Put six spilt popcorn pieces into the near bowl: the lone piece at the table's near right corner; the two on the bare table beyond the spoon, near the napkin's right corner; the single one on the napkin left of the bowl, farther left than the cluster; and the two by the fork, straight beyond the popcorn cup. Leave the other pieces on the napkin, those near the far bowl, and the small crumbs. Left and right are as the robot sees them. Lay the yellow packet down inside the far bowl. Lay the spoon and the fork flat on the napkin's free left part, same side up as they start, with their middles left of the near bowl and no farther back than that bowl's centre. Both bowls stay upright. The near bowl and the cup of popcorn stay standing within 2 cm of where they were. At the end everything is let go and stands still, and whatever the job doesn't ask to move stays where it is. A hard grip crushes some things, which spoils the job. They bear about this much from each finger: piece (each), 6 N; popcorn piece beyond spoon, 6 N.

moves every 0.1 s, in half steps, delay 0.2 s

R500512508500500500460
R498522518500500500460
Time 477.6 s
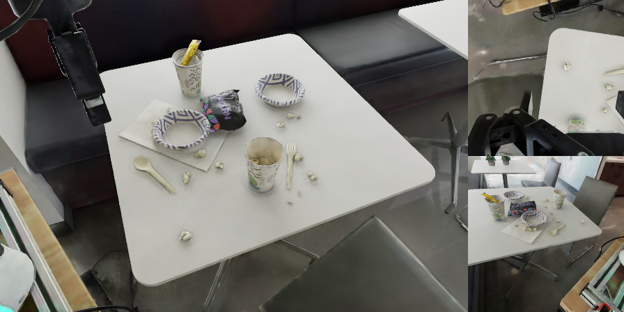C549 R460569327508598483452519586088e353499273

R496554542502490502460
R493582568504482504464
R489618596506464510474
R485642612508448514483
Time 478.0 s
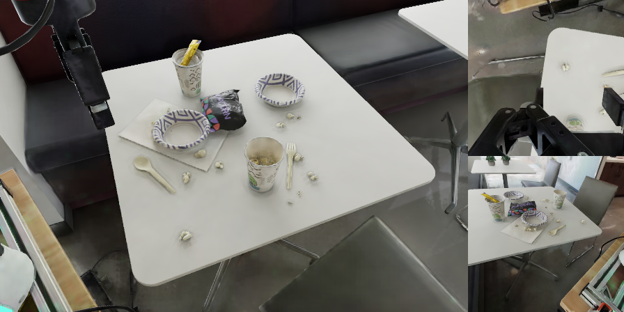C549 R460573329508598483450519584061e355497274

R485656622510432516493
R483664626510422518500
R485664624512420518500
R487666624514420520500
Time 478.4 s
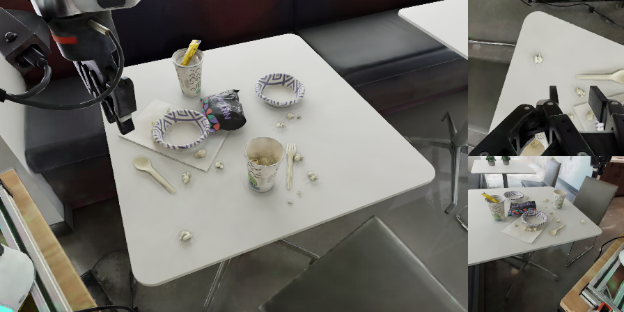C549 R458592345508599489429513569039e367491276

R489658616512430516500
R493652608510440514500
R497632590506458510500
R503612578504472508500
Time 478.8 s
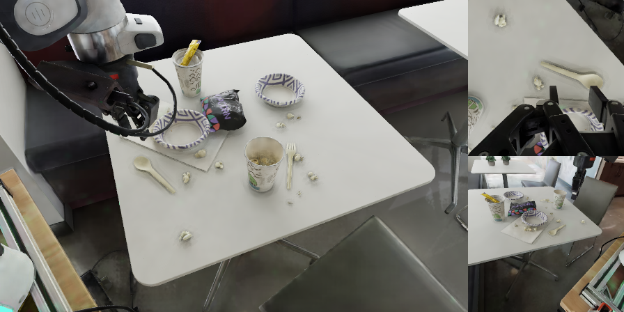C549 R455615362504600498407504537039e387483290

R509580560502484504500
R512556546502492502500
R512530532
R510512522
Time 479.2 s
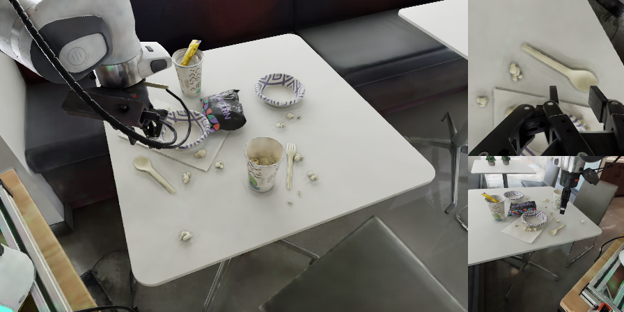C549 R453632371500600500403500523039e403482307

R510502516
R508496514
R506496510
R502498506
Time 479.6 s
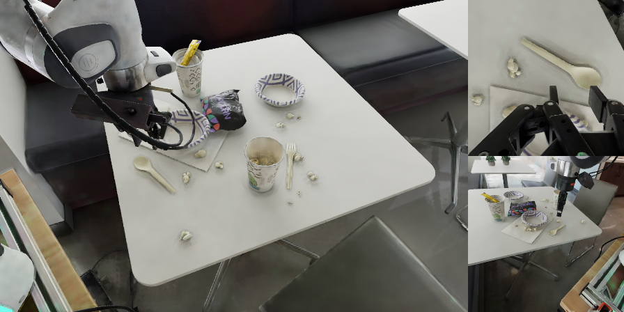C549 R454635374500600500403500522039e406483313

hold
hold
hold
hold
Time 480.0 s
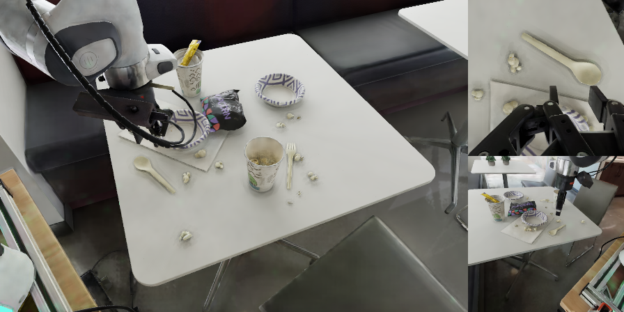C549 R454634375500600501402500522039e406483313

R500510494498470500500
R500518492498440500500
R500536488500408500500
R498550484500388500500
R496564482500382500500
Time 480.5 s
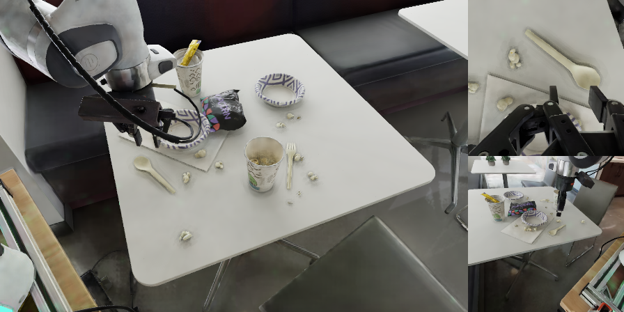C549 R454635374500600500400500504039e407484314

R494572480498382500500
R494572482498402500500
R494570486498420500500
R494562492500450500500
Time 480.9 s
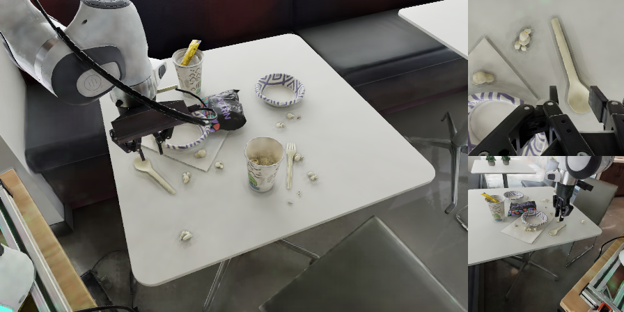C549 R454644372500600500414500449039e412486321

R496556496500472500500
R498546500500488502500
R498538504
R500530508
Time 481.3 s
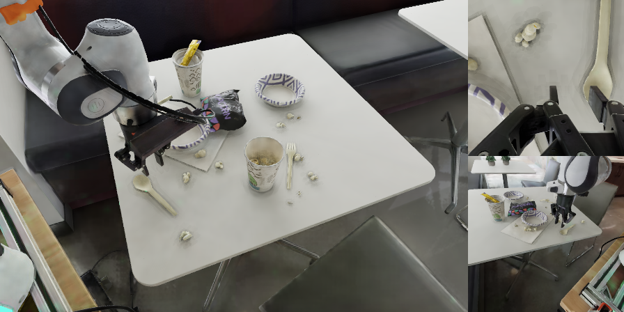C549 R454653370500600499431500428039e418490328

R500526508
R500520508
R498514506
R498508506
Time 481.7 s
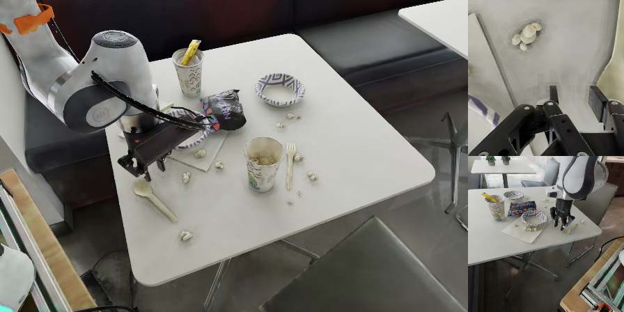C549 R454657370500600499432499427039e421493333

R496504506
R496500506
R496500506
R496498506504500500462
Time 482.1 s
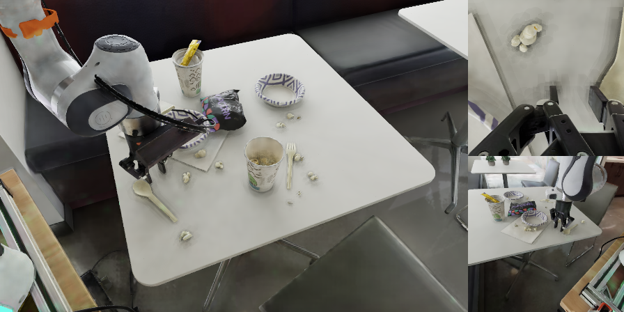C549 R454659370500600499432499427039e422494334

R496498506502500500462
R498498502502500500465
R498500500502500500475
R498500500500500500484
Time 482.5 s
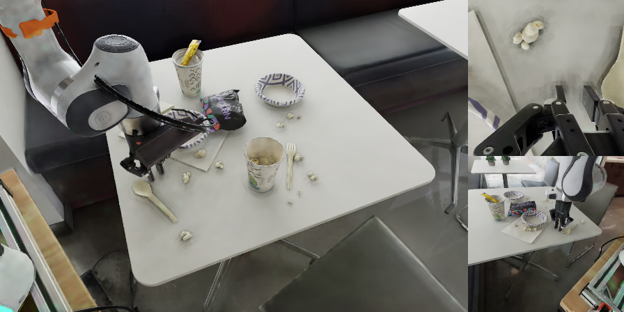C549 R454659371500600499432500427021e423494334

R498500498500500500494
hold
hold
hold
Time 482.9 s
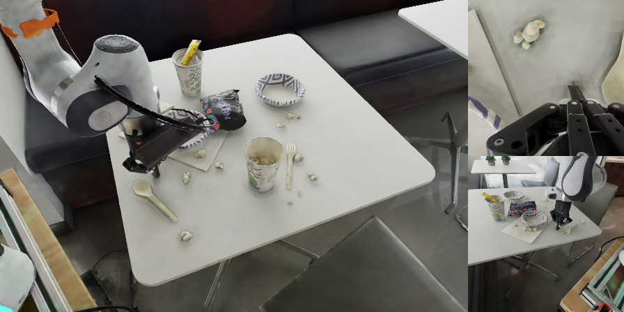C549 R454659371500600500432500427000e423494334

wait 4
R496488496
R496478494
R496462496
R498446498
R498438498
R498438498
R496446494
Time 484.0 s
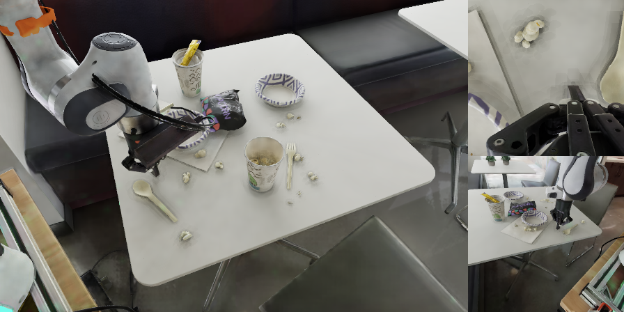C549 R454657371500600501432501427000e422493332

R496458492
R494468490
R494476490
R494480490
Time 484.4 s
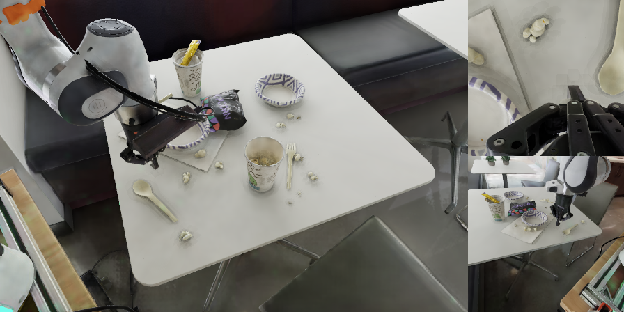C549 R454652372501600502432502426000e418490328

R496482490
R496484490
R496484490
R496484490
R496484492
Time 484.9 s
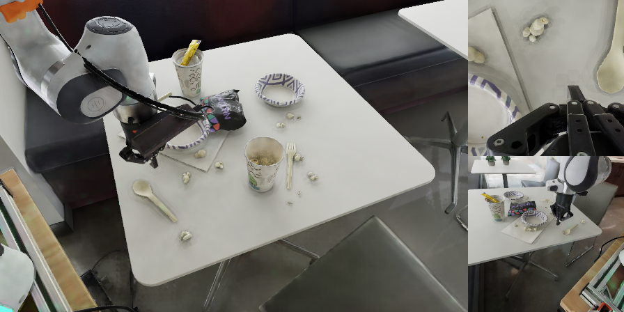C549 R454651372501600501433502426000e417489327

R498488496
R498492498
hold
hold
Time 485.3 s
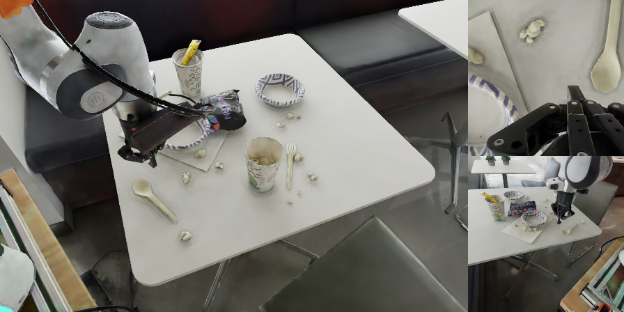C549 R454649371500600500432500426000e416488325

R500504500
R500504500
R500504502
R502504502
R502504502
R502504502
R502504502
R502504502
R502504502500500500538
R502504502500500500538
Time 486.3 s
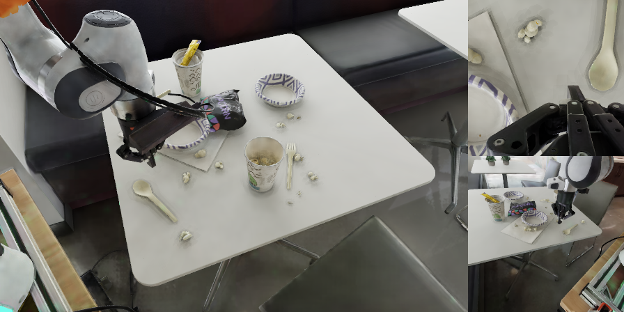C549 R454648371500600500432500427000e415488324

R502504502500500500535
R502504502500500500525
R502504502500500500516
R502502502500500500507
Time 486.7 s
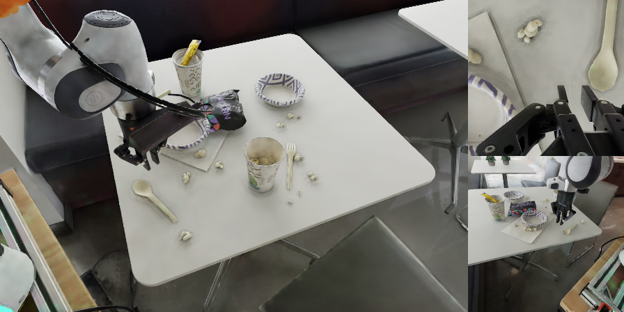C549 R453649371500600500432500427027e415488324

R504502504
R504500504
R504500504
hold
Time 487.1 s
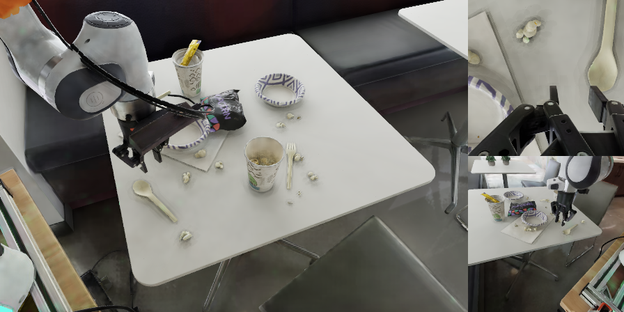C549 R453649370500600499432499427038e416488325

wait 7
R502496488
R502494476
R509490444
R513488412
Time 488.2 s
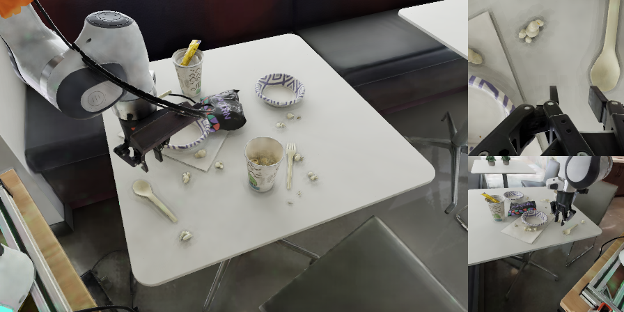C549 R454649371500600500432500427038e416488325

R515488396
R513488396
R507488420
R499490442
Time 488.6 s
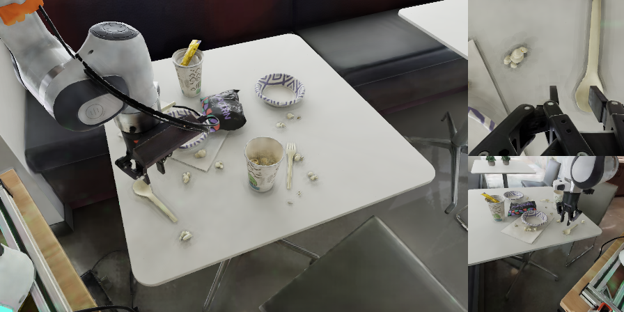C549 R457650361499600498431498427038e417488322

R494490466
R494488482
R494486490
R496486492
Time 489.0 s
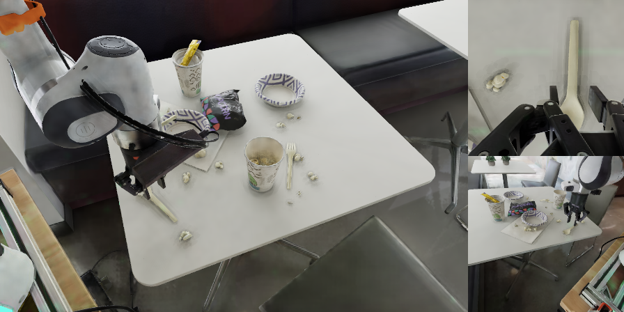C549 R458651353499600498432498427038e417487320

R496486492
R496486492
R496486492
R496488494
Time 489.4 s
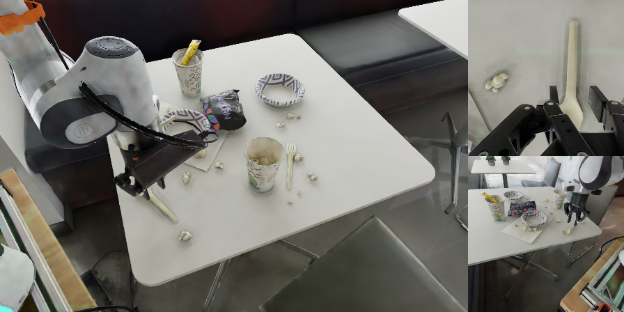C549 R458650353499600498432498427038e417487319

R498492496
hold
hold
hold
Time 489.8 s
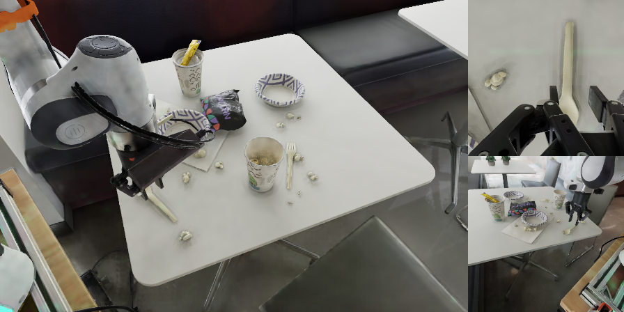C549 R457649352500600500432500427038e415486317

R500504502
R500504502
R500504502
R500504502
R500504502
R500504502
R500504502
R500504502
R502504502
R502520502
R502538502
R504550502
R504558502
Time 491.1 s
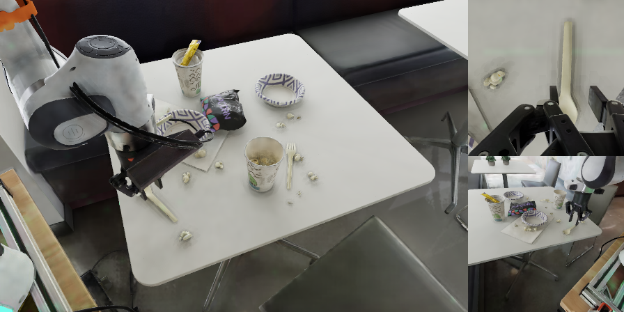C549 R457649351500600500432500427038e416486318

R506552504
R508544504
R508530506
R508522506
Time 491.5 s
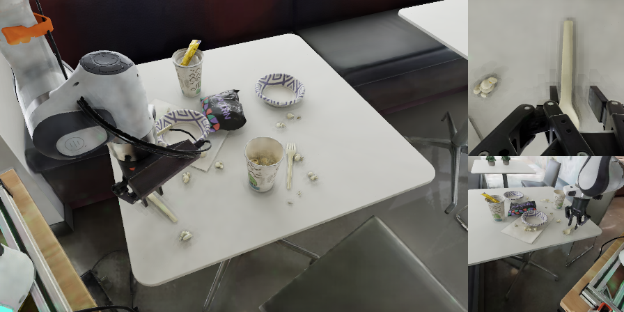C549 R456656351500600500432500427038e422489323

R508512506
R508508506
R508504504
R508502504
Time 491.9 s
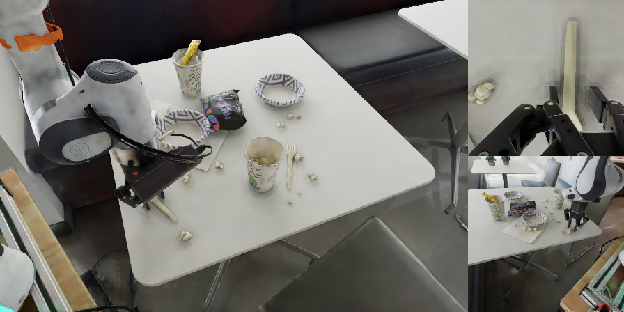C549 R456659351499600499432499427038e425492326

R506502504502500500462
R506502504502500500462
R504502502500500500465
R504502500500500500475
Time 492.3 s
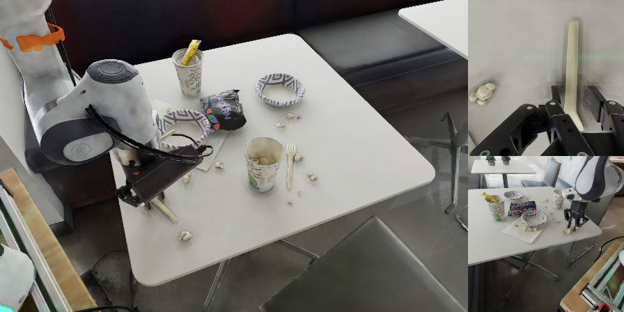C549 R456659352499600500432499427030e426492326

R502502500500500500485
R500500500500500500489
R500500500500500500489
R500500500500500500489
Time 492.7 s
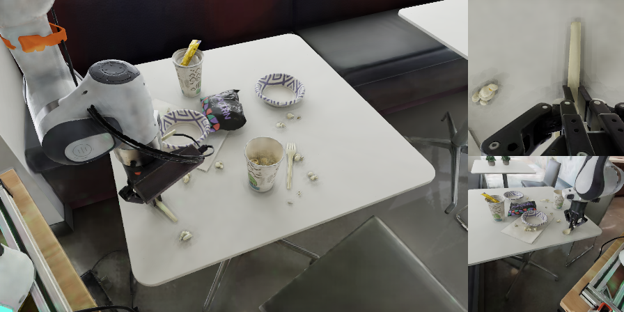C549 R457659352500600500432500427012e426492326

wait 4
R498490498
R494480494
R494464496
R496448496
R496440496
R492436494
R488444494
R484454492
R482464490
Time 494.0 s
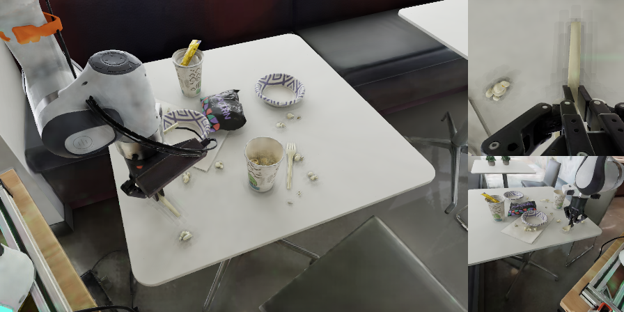C549 R459654353500600501431501427012e422490323

R480472488
R480478488
R480480488
R482482490
